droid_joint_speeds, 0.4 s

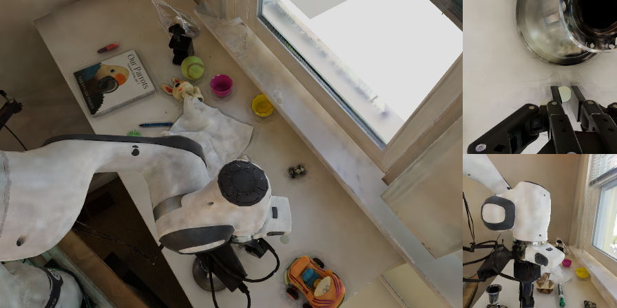R joints -7 -5 -30 -141 -3 137 -30, 377 -280 13, -1 0 -100, 6 100 0, 17. Camera 234 -392 812, 33 30 -90, 65 -76 -1

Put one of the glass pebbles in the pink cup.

[0.00, -0.29, 0.05, 0.18, -0.15, -0.45, 0.14, 0.97]
